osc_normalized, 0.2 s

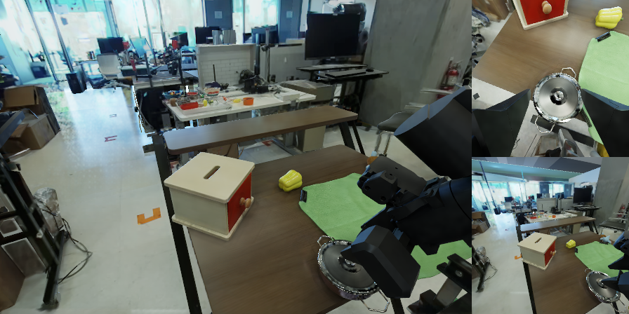R 359 206 99, 55 22 -80, 38 -93 0, 67. Camera 192 457 372, 83 -30 -46, -35 -93 -3

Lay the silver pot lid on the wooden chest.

[0.030, -0.043, -0.198, -0.025, 0.055, -0.135, 0.14]
